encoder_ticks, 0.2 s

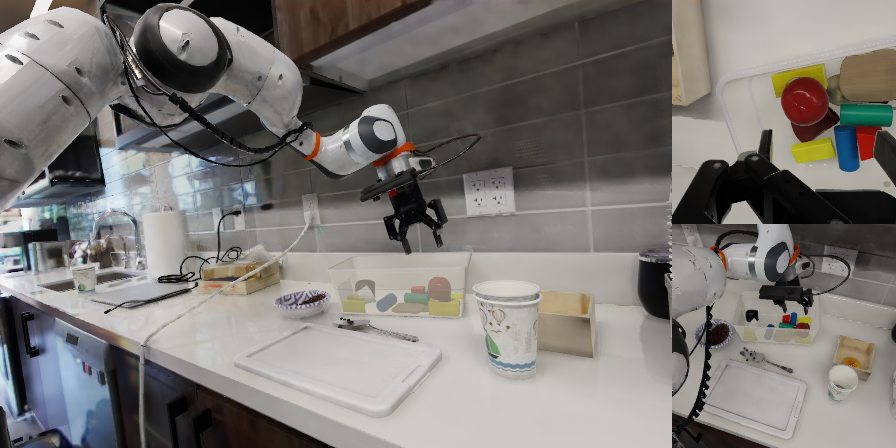R joints -5 40 -10 -74 -9 119 -7, 742 -185 151, 4 -24 -97, 3 97 -24, 76. Camera 11 -502 268, 79 61 -5, 61 -79 -11
1994,2499,1937,1205,1951,3397,1972,76

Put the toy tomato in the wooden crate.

1993,2501,1937,1206,1951,3396,1971,77
